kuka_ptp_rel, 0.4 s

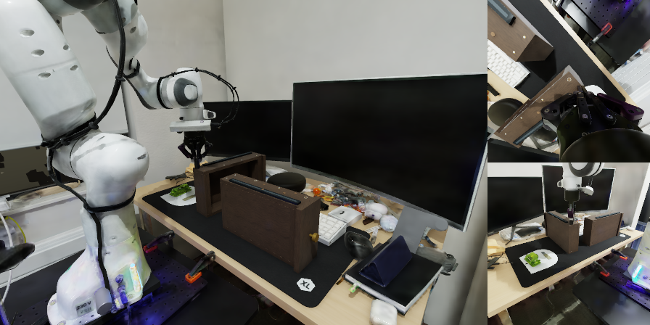R joints 15 -18 8 -150 1 132 -22, 376 151 208, -1 -2 -100, -67 74 0, 6. Camera -164 -589 488, 70 65 -29, 67 -74 -3

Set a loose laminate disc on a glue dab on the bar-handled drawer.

PTP_REL {A1 0.00, A2 -0.30, A3 -0.12, A4 -0.44, A5 0.23, A6 0.53, A7 -0.55}
GRIP(0.0)
